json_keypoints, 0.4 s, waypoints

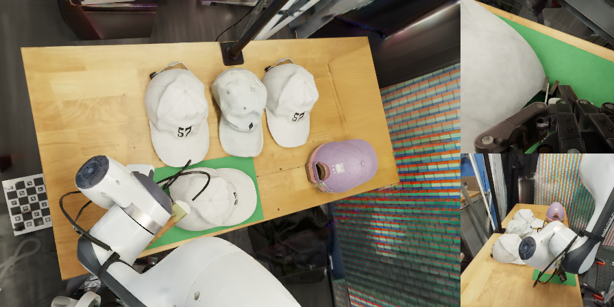R 331 131 21, -26 -55 -79, -75 63 -20, 0. Camera 383 292 886, 19 -35 -92, 15 -91 38
{"arm": {"points": [362.0, 197.5, 116.0, 338.6, 124.9, 22.8, 323.7, 137.5, 18.8]}}

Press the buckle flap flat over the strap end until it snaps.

{"arm": {"points": [359.2, 194.6, 120.4, 336.6, 122.9, 26.4, 321.5, 135.7, 22.4]}}
